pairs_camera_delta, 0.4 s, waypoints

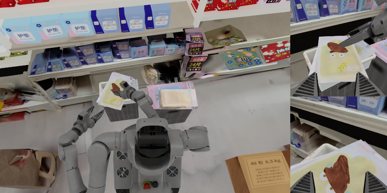R -206 -63 1375, -55 -22 81, 73 -60 33, 91. L -330 91 1237, 31 -48 82, 93 32 -16, 69. Camera 1818, 1 -47 -88

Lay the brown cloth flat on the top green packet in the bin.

R: position x=+51 y=+15 z=-38 rotation rx=-0.3 ry=+0.3 rz=-0.1 grip=+1 | L: position x=+0 y=+0 z=+0 rotation rx=+0.0 ry=-0.1 rz=-0.1 grip=+1
